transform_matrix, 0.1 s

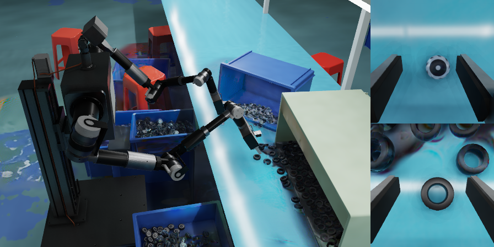R 748 -131 57, 53 0 -85, 0 -100 0, 49. L 649 180 40, 34 1 -94, 0 -100 -1, 40. Camera 212 -1491 1172, 11 82 -56, 99 -14 0
right matrix: 0.850 0.003 0.526 0.748 0.002 -1.000 0.004 -0.131 0.526 -0.002 -0.850 0.057; gripper: 0.049
left matrix: 0.942 0.000 0.337 0.649 -0.003 -1.000 0.007 0.180 0.337 -0.008 -0.942 0.040; gripper: 0.040

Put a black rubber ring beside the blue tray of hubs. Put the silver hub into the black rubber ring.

right matrix: 0.848 0.010 0.530 0.746 0.008 -1.000 0.006 -0.136 0.530 -0.001 -0.848 0.038; gripper: 0.047
left matrix: 0.942 0.000 0.336 0.647 -0.002 -1.000 0.004 0.175 0.336 -0.004 -0.942 0.030; gripper: 0.037
